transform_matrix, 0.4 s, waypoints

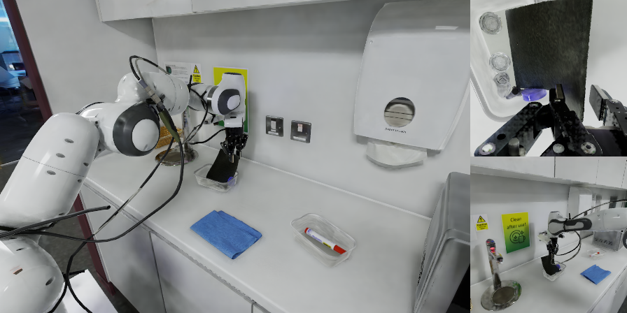R 747 149 103, 4 4 -100, 100 -6 4, 34. Camera 46 -538 574, 65 63 -43, 69 -72 -2
matrix: 0.059 0.998 0.039 0.747 0.997 -0.060 0.037 0.149 0.039 0.036 -0.999 0.103; gripper: 0.034

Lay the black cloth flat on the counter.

matrix: 0.058 0.998 0.039 0.730 0.998 -0.059 0.038 0.151 0.040 0.037 -0.999 0.106; gripper: 0.035
